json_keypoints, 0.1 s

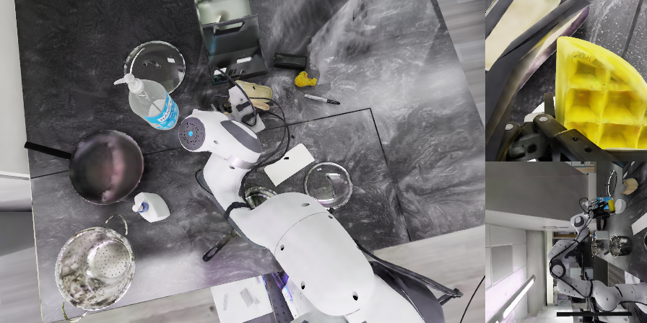R 611 102 114, 26 -36 -90, -95 -27 -17, 77. Camera 364 145 935, 15 -2 -99, -23 -97 -2
{"arm": {"points": [579.6, 145.0, 221.9, 656.9, 114.8, 122.6, 564.8, 88.6, 106.3]}}

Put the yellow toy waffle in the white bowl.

{"arm": {"points": [586.4, 177.1, 207.0, 658.1, 147.8, 110.9, 608.7, 120.6, 99.6]}}
